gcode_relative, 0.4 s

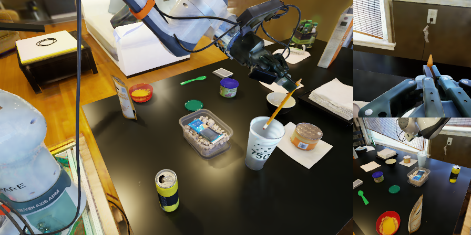R 588 -195 324, 18 -91 -37, -98 -19 1, 5. Camera 159 -396 575, 38 65 -65, 85 -53 -3

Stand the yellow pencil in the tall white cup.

G91 G1 X-1.0 Y4.1 Z-65.8 A0.0 B0.0 C0.0 S0.2
